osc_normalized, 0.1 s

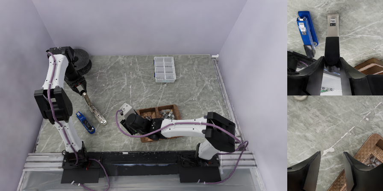R 172 60 91, 56 53 -64, 74 -66 9, 39. L 330 321 164, -5 -4 -100, 66 -75 0, 27. Camera -177 12 962, 51 -2 -86, -2 -100 2

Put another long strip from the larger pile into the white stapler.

[-0.012, -0.060, 0.003, -0.030, 0.028, 0.007, 0.28, 0.000, 0.003, 0.000, 0.000, 0.000, 0.000, 0.64]
